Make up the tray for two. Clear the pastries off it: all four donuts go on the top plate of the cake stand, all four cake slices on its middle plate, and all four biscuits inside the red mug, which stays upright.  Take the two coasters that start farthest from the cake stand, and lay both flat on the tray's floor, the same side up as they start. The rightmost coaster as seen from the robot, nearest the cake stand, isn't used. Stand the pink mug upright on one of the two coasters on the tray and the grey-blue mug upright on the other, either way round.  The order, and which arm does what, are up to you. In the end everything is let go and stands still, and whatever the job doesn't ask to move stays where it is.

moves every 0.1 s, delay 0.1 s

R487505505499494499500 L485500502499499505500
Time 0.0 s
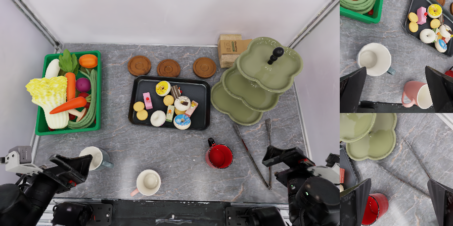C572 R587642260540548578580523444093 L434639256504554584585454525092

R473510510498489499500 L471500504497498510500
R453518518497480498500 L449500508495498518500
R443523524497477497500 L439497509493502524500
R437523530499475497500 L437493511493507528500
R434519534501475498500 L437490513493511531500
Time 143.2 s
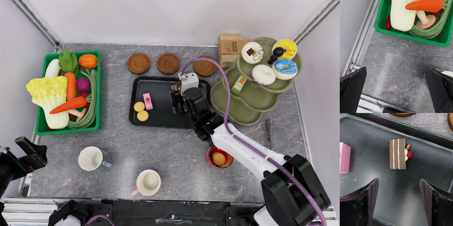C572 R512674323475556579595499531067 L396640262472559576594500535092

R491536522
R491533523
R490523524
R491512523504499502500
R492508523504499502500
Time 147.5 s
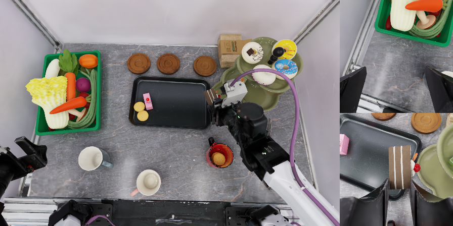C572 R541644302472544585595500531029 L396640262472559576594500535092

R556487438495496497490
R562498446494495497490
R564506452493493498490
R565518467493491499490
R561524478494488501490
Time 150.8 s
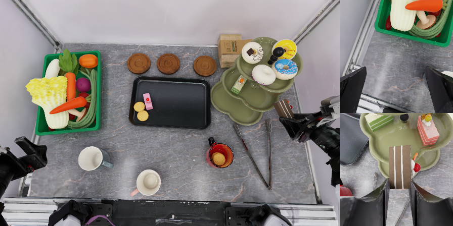C572 R591643296462539584591501541029 L396640262472559576594500535092

R495503548501506498490
R498507541502506498490
R500510535502506498490
R503513529503506498490
R503514525503505499490
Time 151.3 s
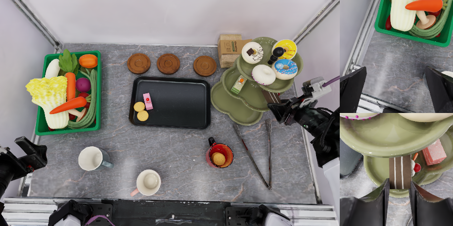C572 R587646307464541584592502539029 L396640262472559576594500535092

R503511519503504499490
R503509513502503499490
R502508508
R501507506
R500508505
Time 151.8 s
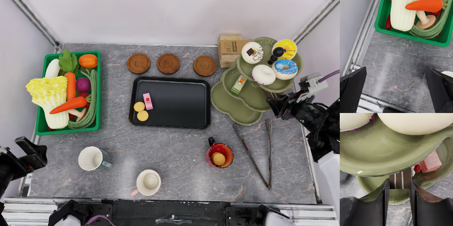C572 R588647312466539586593499537029 L396640262472559576594500535092

R500509504
R500509503
R500509501
R501505500
R500501500
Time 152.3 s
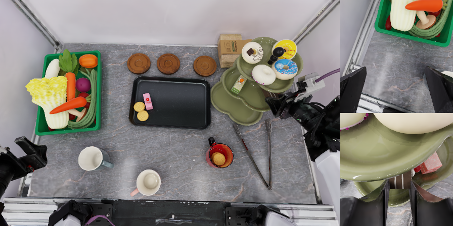C572 R588649313468539586593499536029 L396640262472559576594500535092

hold
hold
R499500499500500500514
R499500499500500500513
R499500499500500500511
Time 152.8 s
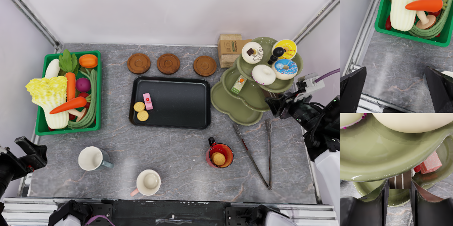C572 R588649313468539586594499535036 L396640262472559576594500535092

hold
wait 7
R503489493
R506480486
R511477471
R515475459
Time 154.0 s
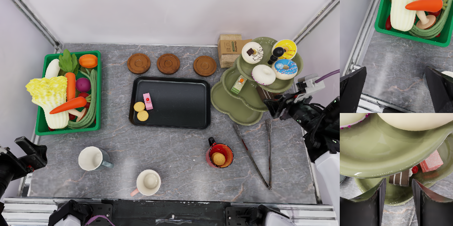C572 R589647310469539586594500534041 L396640262472559576594500535092

R518481448
R516492441498496501500
R485507450495496502500
R455516462493497503500
R427519479493498503500
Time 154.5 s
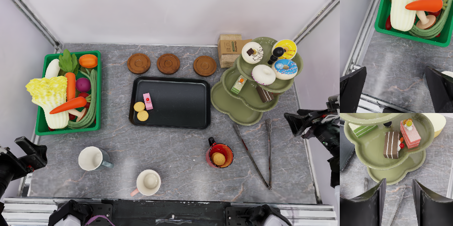C572 R593641293472538588595496531041 L396640262472559576594500535092

R422515491494502503500
R431513501494508502500
R439513508495513502500
R444514514495517501500
R446512517497519500500
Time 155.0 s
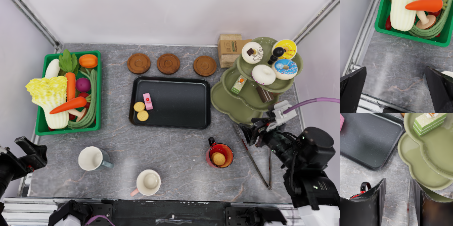C572 R559646290464543583591500540041 L396640262472559576594500535092

R448514522498520500500
R448513525499520500500
R447507530501520501500
R443499535504519502500
R440495539506517503500
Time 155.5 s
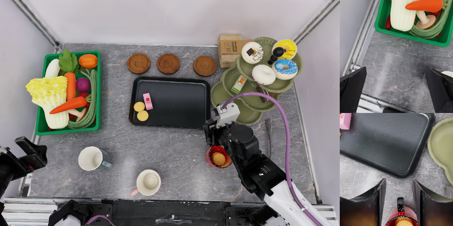C572 R532658292473554580595499532041 L396640262472559576594500535092

R439497540506516503500
R438502539505515503500
R437505538504514503500
R436508536504513503500
R437510535503512502500
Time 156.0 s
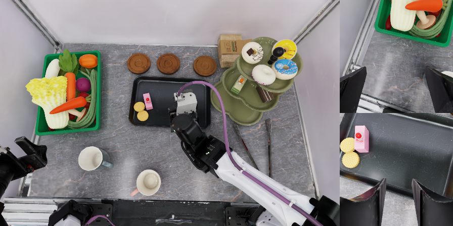C572 R502664305482553583598499522041 L396640262472559576594500535092

R439512533502511501500
R441515530500510500500
R454515524499509498500
R466516518498509497500
R487512510498507496500
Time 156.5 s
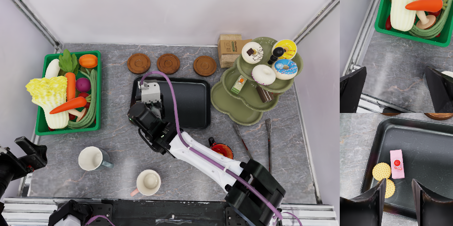C572 R479669315485551585599503516041 L396640262472559576594500535092

R500507506499506495500
R508504503499505495500
R507502504500504496500
R505501504500504497500
R504500505501503497500
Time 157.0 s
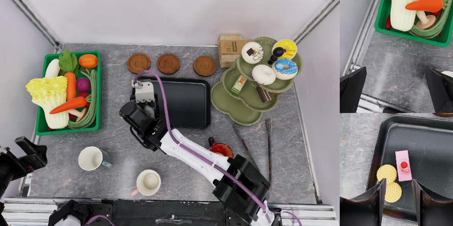C572 R476671316488553584599502513041 L396640262472559576594500535092

R504501504501503497500
R504503503500502497500
R503504501
R502503500
hold
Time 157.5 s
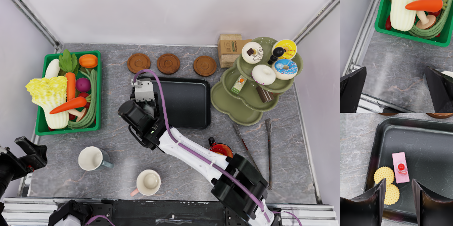C572 R477671317492552585599499510041 L396640262472559576594500535092

hold
hold
R499504505501499501514
R498509510501499501514
R497513514501498501510
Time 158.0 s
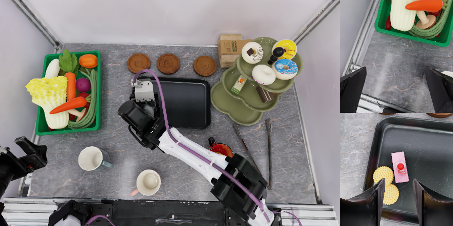C572 R477672317492552585600499510055 L396640262472559576594500535092

R495517516
R495516518501498502500
R493511519502498503500
R491508518502497504500
R490507517502497504500
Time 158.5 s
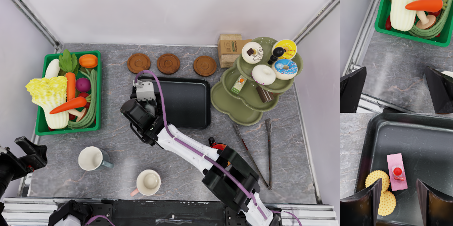C572 R477680321494553585600496509055 L396640262472559576594500535092

R490508516502496504500
R491508516501497504500
R491508515501497504500
R491507514501497504500
R492503511501496504500
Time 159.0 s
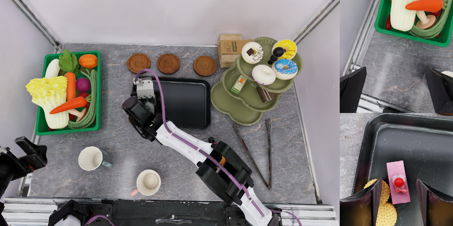C572 R477685325494553585600497509055 L396640262472559576594500535092

R493500507501496503500
R493497506501497503500
R493495505502497504500
R493496505501497504500
R493497504501497503500
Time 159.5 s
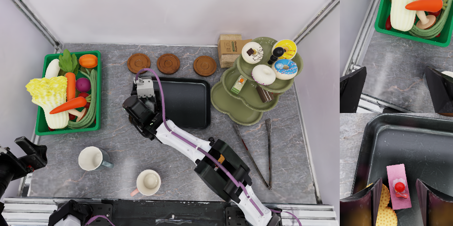C572 R476685326493552585600498510055 L396640262472559576594500535092

R495498504501497502500
R497499503
R498499502
hold
hold
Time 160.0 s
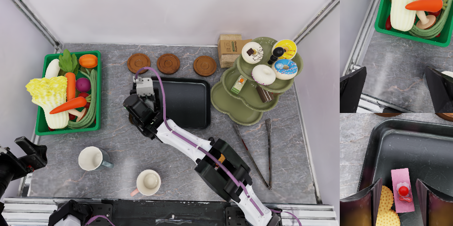C572 R475684327489551585599500512055 L396640262472559576594500535092

R500502499
R501502499
R501502499
hold
hold
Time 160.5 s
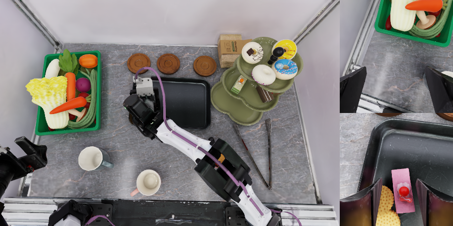C572 R475685327489551585599500512055 L396640262472559576594500535092

hold
R501501499500501500460
R501501499500501500460
R501501499500501500469
R501501499500501500488
R501501499500501500489
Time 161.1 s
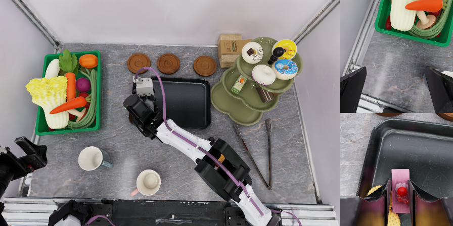C572 R475685327489551585599500512025 L396640262472559576594500535092

R501501499500501500489
hold
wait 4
R508488496
R514476493
R525460487
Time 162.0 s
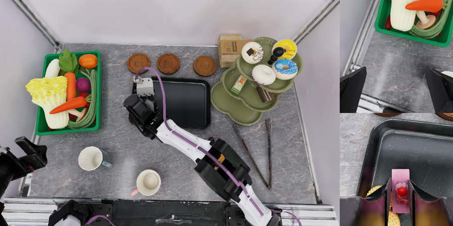C572 R475685327490551585599500511025 L396640262472559576594500535092

R534444482500499499490
R548434480504499501490
R557427482509498504490
R566433482512497504490
R565439484514496505490
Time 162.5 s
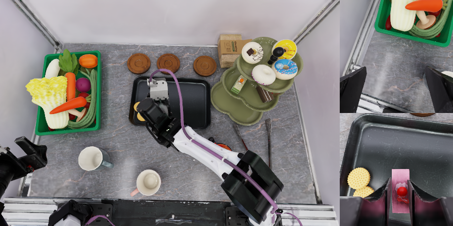C572 R495672317494551586600497509024 L396640262472559576594500535092

R562444486515494506490
R560445485516493506490
R559444484517493506490
R559443484518492506490
R558444483518492505490
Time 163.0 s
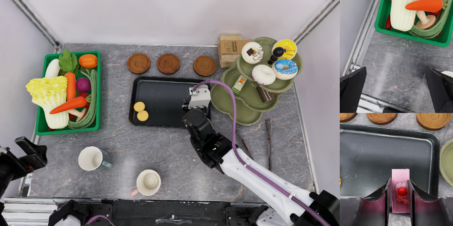C572 R524658309493540592600499509024 L396640262472559576594500535092

R559448482517491504490
R560454480516491503490
R560459478516490502490
R559466476515489500490
R558471475515488499490
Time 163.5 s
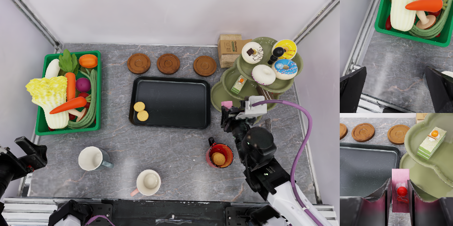C572 R555643301493522597600502506024 L396640262472559576594500535092

R555477475514486499490
R552484474513485498490
R536490477510483498490
R520492481509482497490
R498490488508481497490
